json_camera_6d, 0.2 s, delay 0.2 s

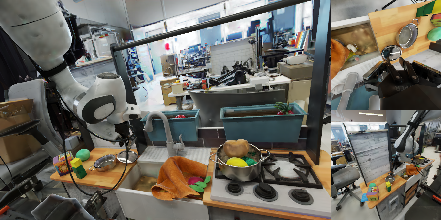R -182 164 725, 0 81 59, -85 -31 43, 41. Camera 537, -20 -93 -31
{"arm": {"position": [-0.182, 0.164, 0.725], "rotation": [-0.531, 0.504, -0.681, -0.847, -0.313, 0.430], "gripper": 0.041}}

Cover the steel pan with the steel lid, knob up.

{"arm": {"position": [-0.178, 0.192, 0.752], "rotation": [-0.526, 0.512, -0.680, -0.850, -0.296, 0.435], "gripper": 0.041}}
